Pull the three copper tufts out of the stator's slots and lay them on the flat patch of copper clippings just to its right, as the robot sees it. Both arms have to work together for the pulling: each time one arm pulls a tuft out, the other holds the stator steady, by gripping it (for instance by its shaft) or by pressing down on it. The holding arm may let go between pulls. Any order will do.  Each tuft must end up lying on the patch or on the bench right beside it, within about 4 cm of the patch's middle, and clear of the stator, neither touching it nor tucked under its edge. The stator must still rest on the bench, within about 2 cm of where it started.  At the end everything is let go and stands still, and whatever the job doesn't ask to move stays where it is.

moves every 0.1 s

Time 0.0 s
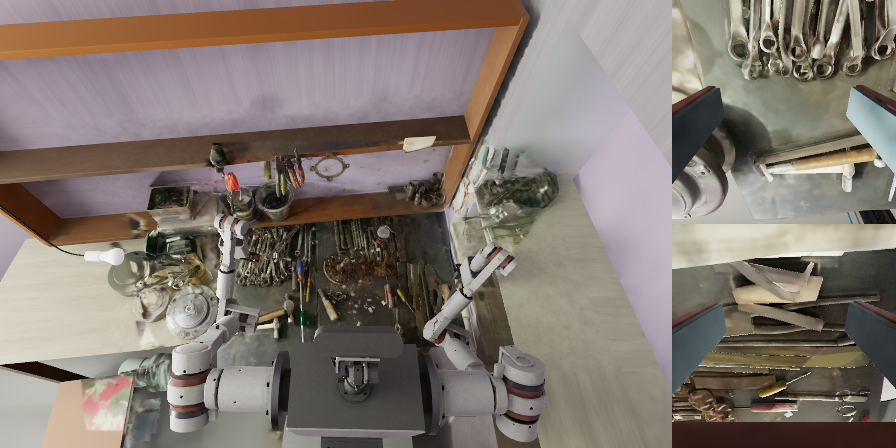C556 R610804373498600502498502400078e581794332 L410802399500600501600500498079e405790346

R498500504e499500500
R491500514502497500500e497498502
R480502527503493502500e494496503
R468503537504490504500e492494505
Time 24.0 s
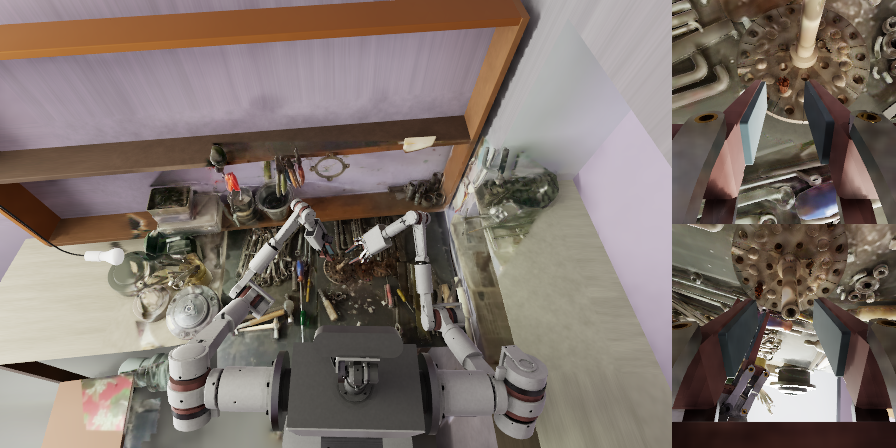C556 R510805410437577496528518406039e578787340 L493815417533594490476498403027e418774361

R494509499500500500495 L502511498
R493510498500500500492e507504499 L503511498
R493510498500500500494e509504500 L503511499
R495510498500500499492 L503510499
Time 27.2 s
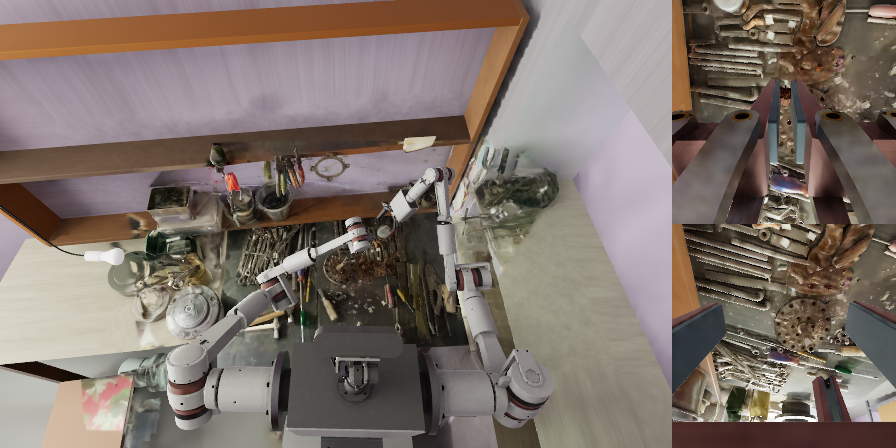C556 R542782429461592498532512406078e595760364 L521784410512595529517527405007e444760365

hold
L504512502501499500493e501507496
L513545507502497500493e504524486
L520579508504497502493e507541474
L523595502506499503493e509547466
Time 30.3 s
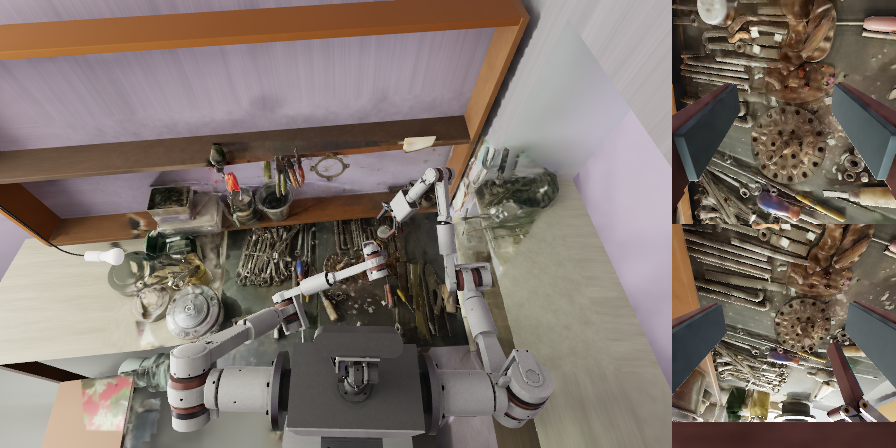C556 R543782429461592498532512406078e595760363 L531796403508592539517537409062e455771353

L501494500
hold
hold
hold
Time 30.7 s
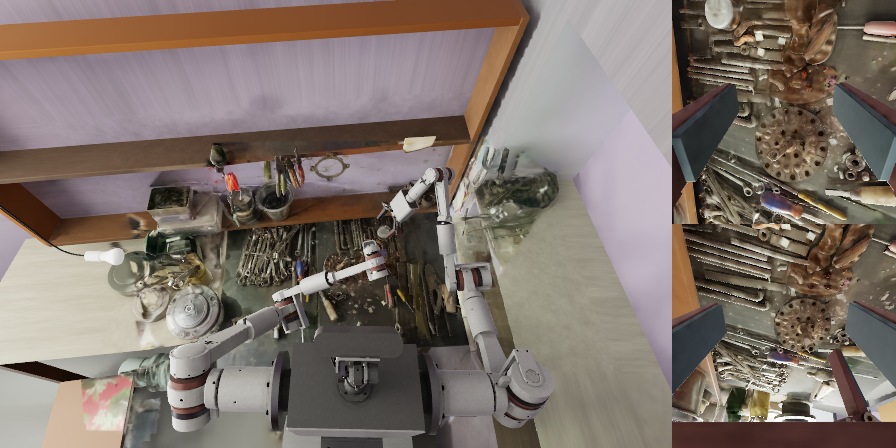C556 R543782429461592498532512406078e595760363 L531794403509591540517539409064e455770354

hold
hold
hold
hold
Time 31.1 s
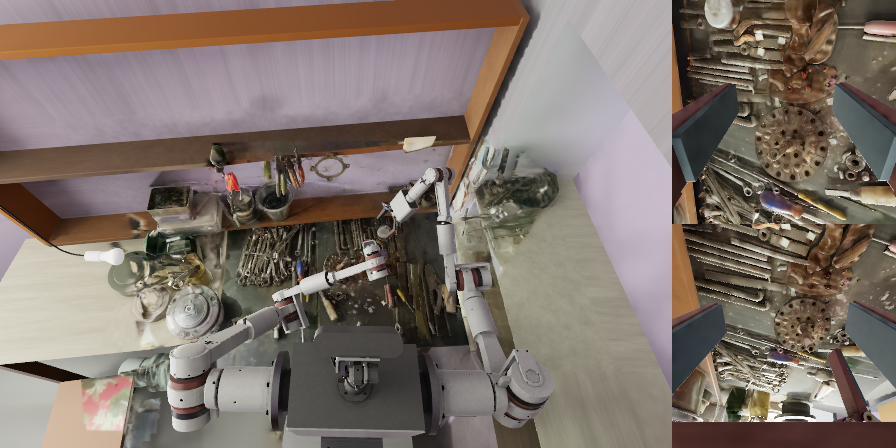C556 R543782429461592498532512406078e595760363 L531794403508591540517539409064e455770354

hold
hold
hold
hold
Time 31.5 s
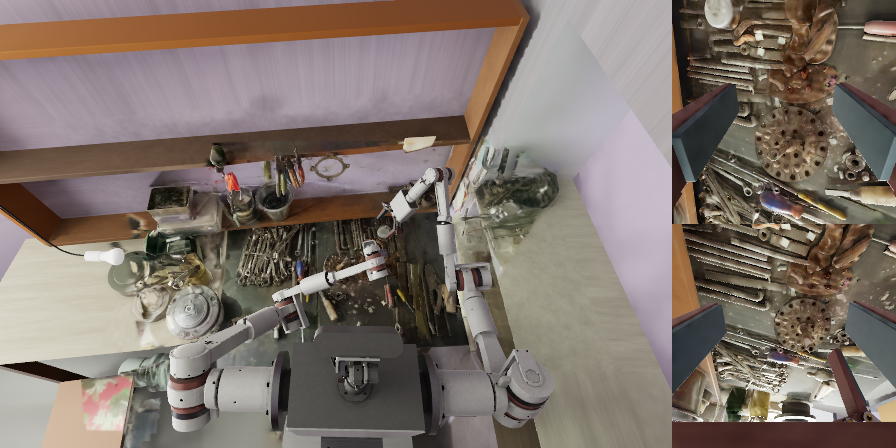C556 R543782429461592498532512406078e595760363 L531794403508591540517539409064e455770354

done
